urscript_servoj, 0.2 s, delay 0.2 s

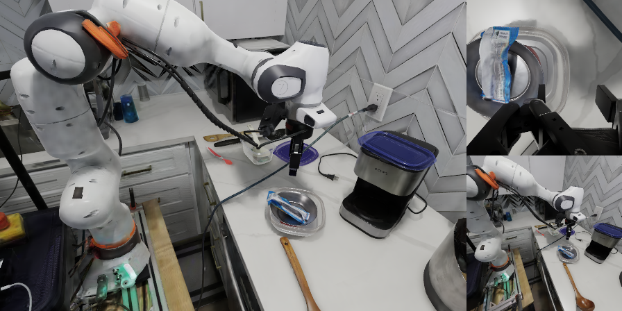R joints -11 -3 -2 -117 0 116 28, 529 -129 142, 0 -1 -100, 67 75 -1, 56. Camera 119 -564 582, 36 74 -57, 90 -44 -2
servoj([-0.1991, -0.0450, -0.0399, -2.0492, -0.0052, 2.0325, 0.4840])
rq_move(91)

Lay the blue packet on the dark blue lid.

servoj([-0.2499, -0.1190, -0.0862, -2.1727, -0.0117, 2.0830, 0.5629])
